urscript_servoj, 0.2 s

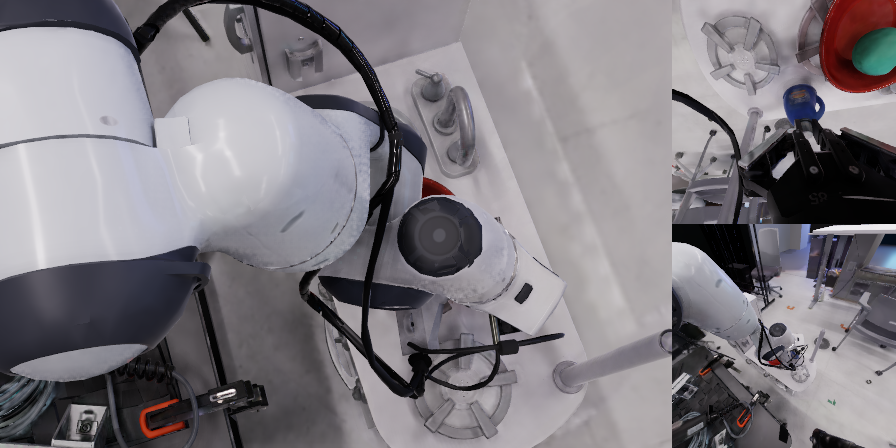R joints -2 76 0 -88 17 186 -13, 689 -54 133, 36 -4 -93, 10 99 0, 21. Camera 440 -183 1130, 6 25 -97, 97 -24 0
servoj([-0.0320, 1.3253, 0.0022, -1.5415, 0.2957, 3.2390, -0.2341])
rq_move(195)

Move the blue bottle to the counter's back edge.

servoj([-0.0329, 1.2844, 0.0004, -1.5942, 0.2939, 3.2256, -0.2324])
rq_move(254)
